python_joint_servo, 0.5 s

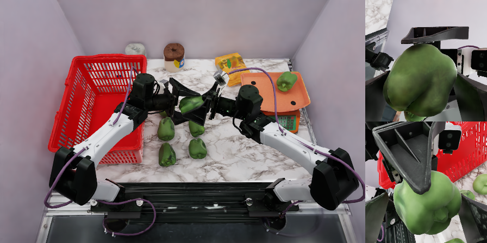R joints 34 76 50 24 -36 26, 274 15 295, 34 94 -3, 83 -31 -47, 102. L joints -26 80 59 -1 45 -96, 279 6 296, 27 -92 -28, 43 -15 89, 89. Camera -159 45 959, 49 0 -87, 0 -100 0
right.servo_j([0.585, 1.331, 0.878, 0.423, -0.633, 0.454])
right.gripper.move(0.102)
left.servo_j([-0.460, 1.396, 1.026, -0.021, 0.784, -1.674])
left.gripper.move(0.089)

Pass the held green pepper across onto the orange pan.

right.servo_j([0.585, 1.341, 0.870, 0.429, -0.625, 0.454])
right.gripper.move(0.099)
left.gripper.move(0.048)
